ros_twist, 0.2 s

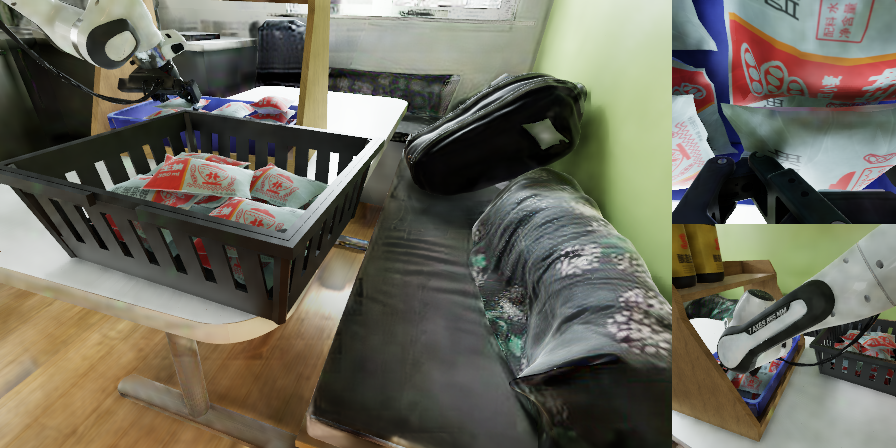R 749 466 76, 46 28 -85, -55 83 -2, 71. Camera 248 -528 323, 67 54 -51, 65 -76 4

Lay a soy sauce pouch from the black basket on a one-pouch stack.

twist: {linear: {x: 0.020, y: 0.010, z: -0.023}, angular: {x: 0.04, y: -0.06, z: 0.02}}
gripper: {position: 0.032}
